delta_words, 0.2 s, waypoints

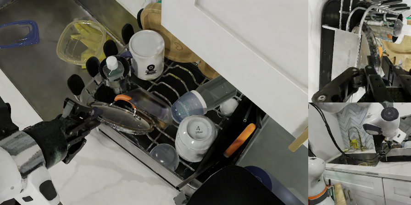R -116 605 277, 48 59 64, 26 -80 54, 21. Camera 780, 0 89 46, 100 0 0

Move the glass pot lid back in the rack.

R left 1 up 5 near 7 tipleft 1 open 11
